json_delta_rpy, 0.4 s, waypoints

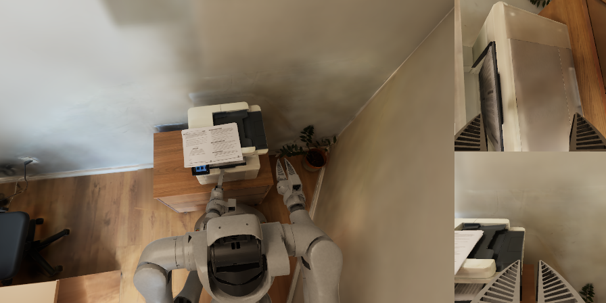R 339 -259 423, 93 0 -37, 0 -100 1, 22. L 342 26 194, 79 -20 -58, -57 11 -82, 118. Camera -5 8 1465, 38 -2 -93, -10 -100 -2

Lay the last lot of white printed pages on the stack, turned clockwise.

{"right": {"position": {"x": 0.1, "y": 0.0, "z": 0.2}, "grip": 0.20}, "left": {"position": {"x": 13.5, "y": -1.4, "z": -10.6}, "rotation": {"roll": 0.2, "pitch": 1.0, "yaw": 3.8}, "grip": 1.00}}
